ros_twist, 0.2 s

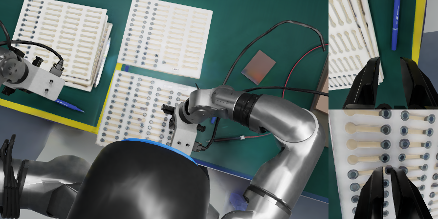R 167 0 17, -29 24 -93, -5 96 27, 8. L 165 338 107, 0 10 -100, -99 11 1, 24. Camera 100 5 688, 16 5 -99, 28 -96 0

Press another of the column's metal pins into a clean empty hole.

right_twist: {linear: {x: -0.001, y: 0.002, z: 0.001}, angular: {x: 0.00, y: 0.00, z: 0.00}}
right_gripper: {position: 0.000}
left_twist: {linear: {x: 0.000, y: 0.000, z: 0.000}, angular: {x: 0.00, y: 0.00, z: 0.00}}
left_gripper: {position: 0.024}
